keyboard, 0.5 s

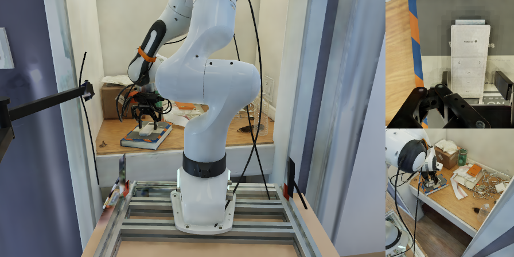R -199 459 1190, 0 100 0, -98 0 20, 67. Camera 506, 0 36 93, 100 0 0

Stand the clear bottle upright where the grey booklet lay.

> d47 r77 w5 e2 x1
